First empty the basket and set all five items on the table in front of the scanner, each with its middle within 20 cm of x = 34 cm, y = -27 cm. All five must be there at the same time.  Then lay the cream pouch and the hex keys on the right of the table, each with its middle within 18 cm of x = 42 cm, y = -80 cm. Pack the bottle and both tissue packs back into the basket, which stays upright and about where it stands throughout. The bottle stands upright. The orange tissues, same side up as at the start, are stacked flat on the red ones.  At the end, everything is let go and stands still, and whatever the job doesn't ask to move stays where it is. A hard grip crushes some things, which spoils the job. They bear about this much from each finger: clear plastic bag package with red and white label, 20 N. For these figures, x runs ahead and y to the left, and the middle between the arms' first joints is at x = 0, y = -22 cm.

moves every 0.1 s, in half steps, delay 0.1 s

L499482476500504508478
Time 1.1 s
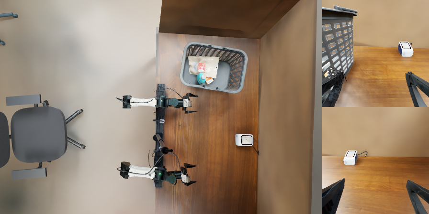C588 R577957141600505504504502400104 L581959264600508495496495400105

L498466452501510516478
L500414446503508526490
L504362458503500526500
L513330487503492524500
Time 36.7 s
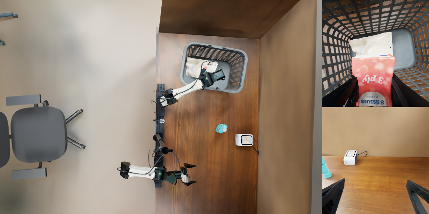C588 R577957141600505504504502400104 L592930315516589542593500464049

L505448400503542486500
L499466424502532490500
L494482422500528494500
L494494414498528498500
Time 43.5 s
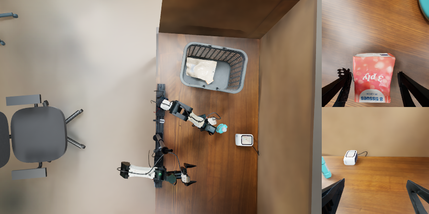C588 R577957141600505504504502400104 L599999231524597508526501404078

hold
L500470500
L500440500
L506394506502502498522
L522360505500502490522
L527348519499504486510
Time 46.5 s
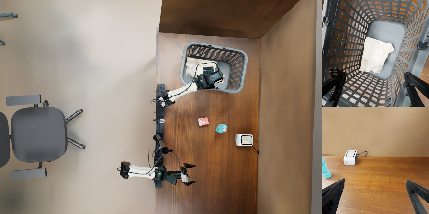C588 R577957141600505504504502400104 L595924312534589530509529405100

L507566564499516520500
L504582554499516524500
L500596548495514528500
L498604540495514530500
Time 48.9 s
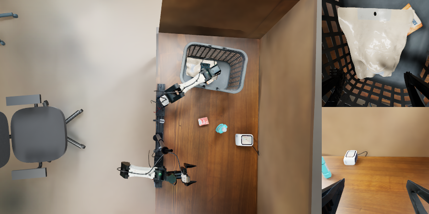C588 R577957141600505504504502400104 L591969324507595529485530406100

L500520498
L500520498
L500520498
L500516498
L500510498
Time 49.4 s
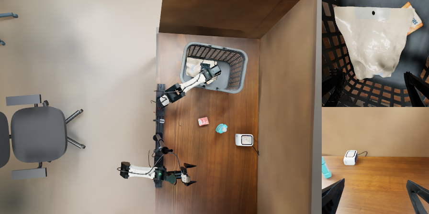C588 R577957141600505504504502400104 L591971324505596529483529406100

hold
hold
hold
L500530498
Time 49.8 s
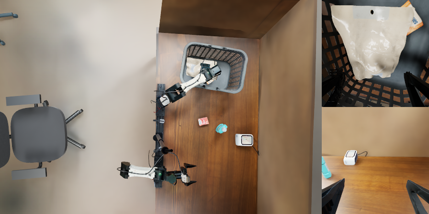C588 R577957141600505504504502400104 L591971324505596529484529406100

L500554498
L496552494
L494546494
L500538498
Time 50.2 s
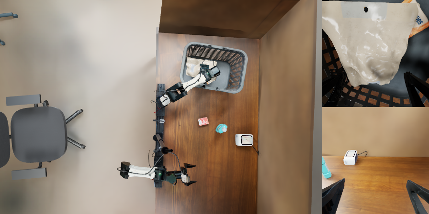C588 R577957141600505504504502400104 L591980323505596529484529406100

L498538500
L496536498
L496528498
L498522500
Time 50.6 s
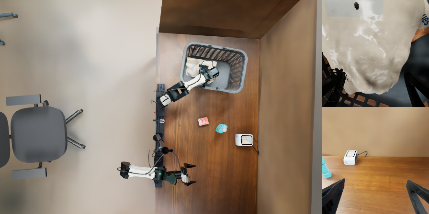C588 R577957141600505504504502400104 L591986323505596529484529406100

L500514500
L498514500
L500514500
L498516500
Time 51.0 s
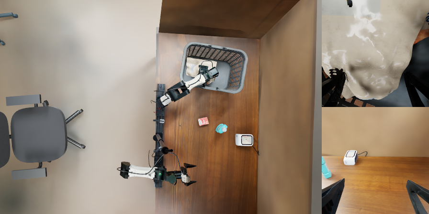C588 R577957141600505504504502400104 L591989323505596529484529406100

L498516500
L498510500
L500504500
hold
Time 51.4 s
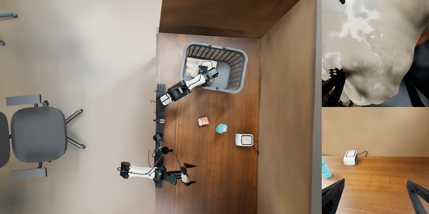C588 R577957141600505504504502400104 L591991323505596529484529406100

hold
L503498516506500498500
L505494532512500497500
L504492538516500499500
L498492540518500501500
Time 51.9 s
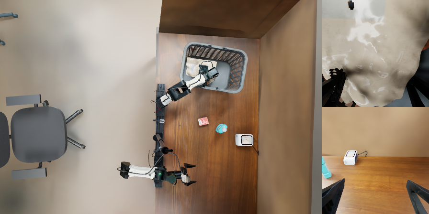C588 R577957141600505504504502400104 L593990325507594533485534407100

L498490540518500501500
L496490540520500501500
L491490530514500501495
L487492521508502504495
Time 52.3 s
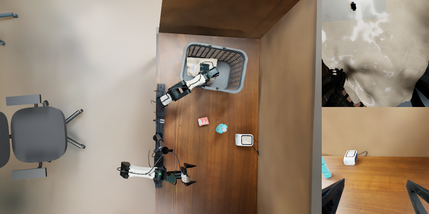C588 R577957141600505504504502400104 L595989329509591541485542410099

L489488515504502502491
L493486514502502498494
L493482514504500496491
L493478516504500496493
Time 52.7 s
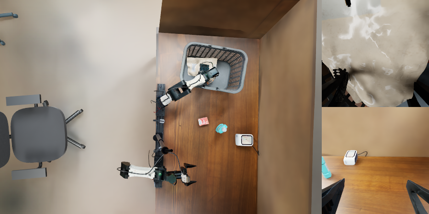C588 R577957141600505504504502400104 L594990330508590542484543411087

L495470514504500494491
L497462514506502492494
L497456516508502492491
L495448518510502490493
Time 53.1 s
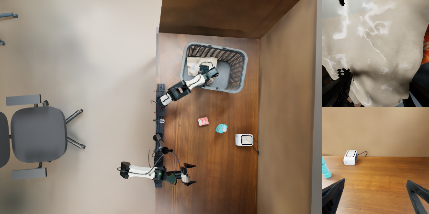C588 R577957141600505504504502400104 L594990329509591541483542411075

L495448518512502489491
L495448520514502489494
L495450520514502491491
L495452518512502491493
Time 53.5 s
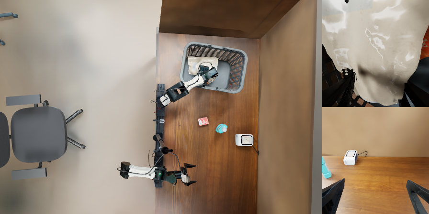C588 R577957141600505504504502400104 L594986330513589543483545412063

L497452520514500489491
L499450520514502489494
L499450522514502489491
L501448524512502489493
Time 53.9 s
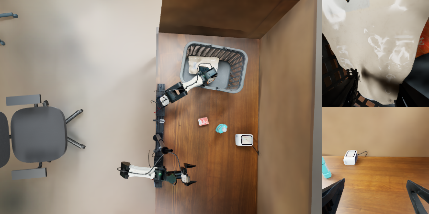C588 R577957141600505504504502400104 L594984330515588545483547414052

L499450526510502490491
L499450528510500490493
L501448528507500488491
L501448530507500488493
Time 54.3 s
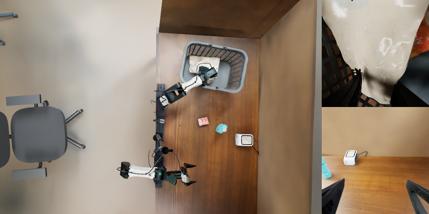C588 R577957141600505504504502400104 L594982330517587546482548414040

L503444532507502486491
L504442536507502486493
L506436538507502486491
L508432540509500484493
